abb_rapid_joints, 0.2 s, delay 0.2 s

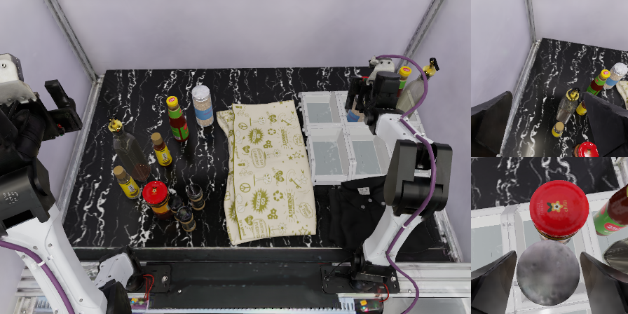R joints -8 106 71 5 0 0, 518 -373 132, 87 -11 -48, -13 -99 1, 77. L joints 25 57 100 -55 13 3, 230 380 462, 96 21 -20, 22 -98 1, 86. Camera -177 6 953, 51 2 -86, 0 -100 -2
T_ROB_R: MoveAbsJ [-7.6,105.6,71.0,5.2,-0.1,-0.5], vmax, fine, tool0;
T_ROB_R: g_MoveTo 77.0;
T_ROB_L: MoveAbsJ [25.0,56.6,100.1,-55.4,13.3,2.7], vmax, fine, tool0;
T_ROB_L: g_MoveTo 86.4;

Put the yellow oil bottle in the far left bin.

T_ROB_R: MoveAbsJ [-7.0,93.3,65.3,-3.0,0.0,-0.3], vmax, fine, tool0;
T_ROB_R: g_MoveTo 77.6;
